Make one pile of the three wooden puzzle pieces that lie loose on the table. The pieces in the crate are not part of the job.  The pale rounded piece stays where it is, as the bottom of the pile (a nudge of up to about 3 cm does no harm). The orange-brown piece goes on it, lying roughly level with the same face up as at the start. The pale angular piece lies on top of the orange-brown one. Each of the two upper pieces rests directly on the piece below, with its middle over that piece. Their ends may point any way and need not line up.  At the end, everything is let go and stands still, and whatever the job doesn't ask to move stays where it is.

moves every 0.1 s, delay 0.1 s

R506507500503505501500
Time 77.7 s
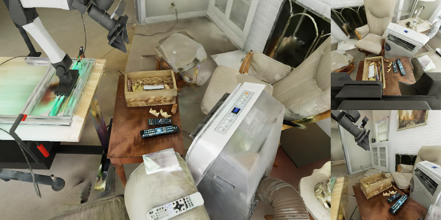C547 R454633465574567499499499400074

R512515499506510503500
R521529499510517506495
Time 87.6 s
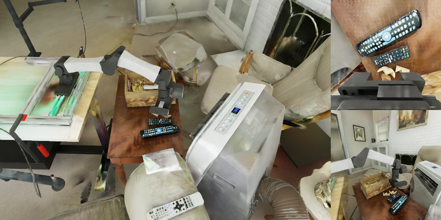C547 R499721452499600501403499525021

hold
hold
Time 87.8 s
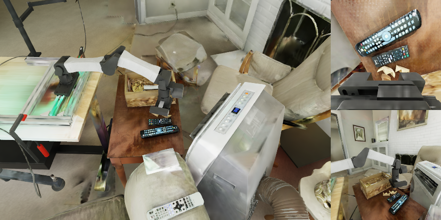C547 R498721452499600501403499525021

hold
R499506499
R498513498
R497517499
R494519500
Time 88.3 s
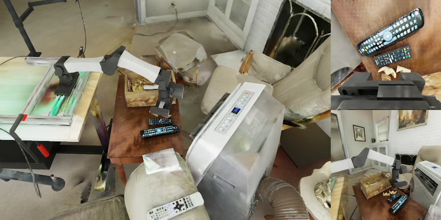C547 R499722452500600501403500524021

R495518499
R495517499
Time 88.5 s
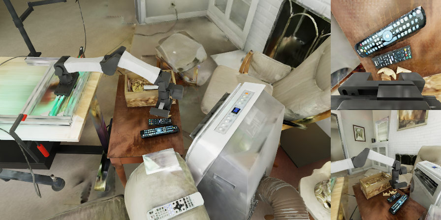C547 R499724452500600501403500524021

R496516500
R498512499
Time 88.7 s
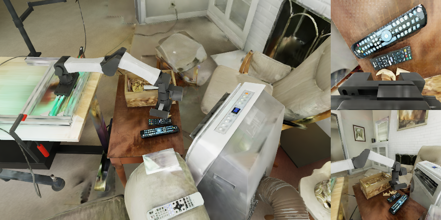C547 R498727452499600501403499524021

R499508499
R500507498
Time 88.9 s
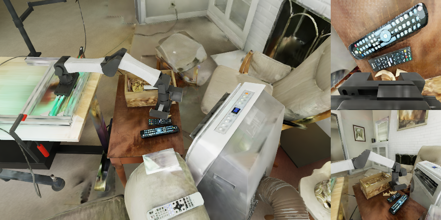C547 R498727452499600501403498524021

R500506498
R499506499
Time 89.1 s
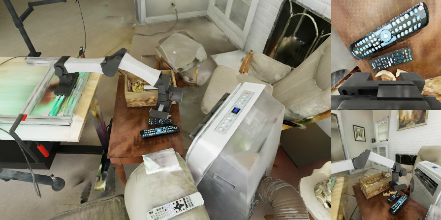C547 R498728452499600501403498524021

R500505498
R500504498
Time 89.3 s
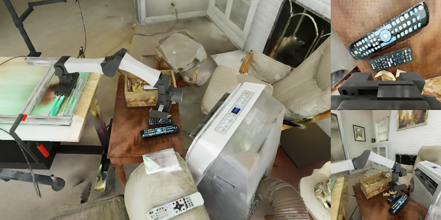C547 R498728452499600501403499524021

R499504499
R499503499
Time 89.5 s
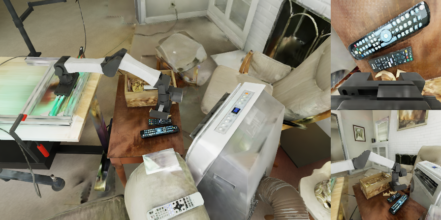C547 R498728452499600501403499524021

R499502499
hold
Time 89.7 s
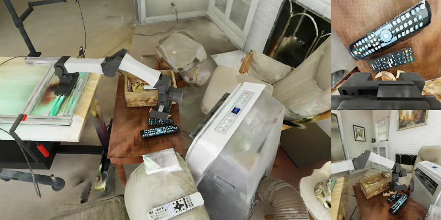C547 R498729452499600501403499524021

R498501499
R498501499
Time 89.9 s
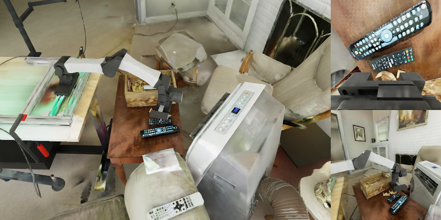C547 R498729452499600501403499524021

R498501499
R498501499
R498501499
hold
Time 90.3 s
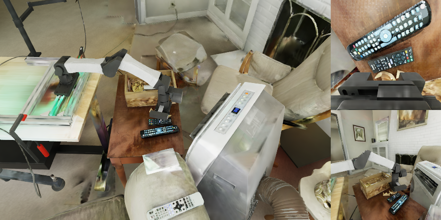C547 R498729452499600501403498524021

hold
hold
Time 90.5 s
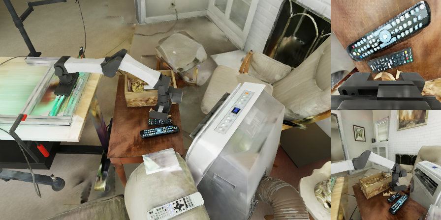C547 R497729452499600502403498524021

hold
R501500500500500499509
hold
R500498500500500500514
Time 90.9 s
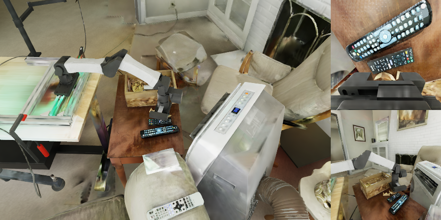C547 R497730452498600502403498524021

R503495500500500499507
R504495500
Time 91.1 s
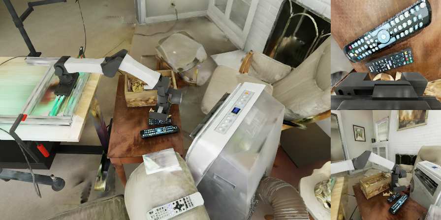C547 R497731452498600502403498524032

R504495499500500498495
R504495499
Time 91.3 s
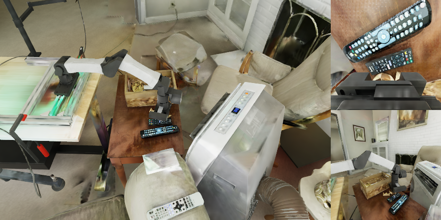C547 R497731452498600502403498524029

R503495500
R503495499
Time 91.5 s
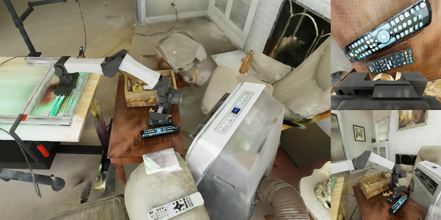C547 R497731452498600502403498524027

R502495500
R502495500
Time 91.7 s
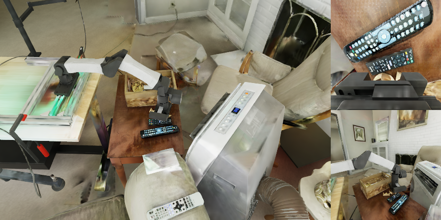C547 R497731452498600502403498524027

R503493500500500499513
R503492499500500499513
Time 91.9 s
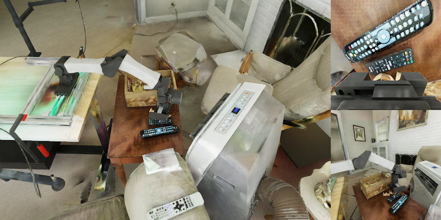C547 R497731452498600502403498524034

R503490499500500499515
R503488499499500499508
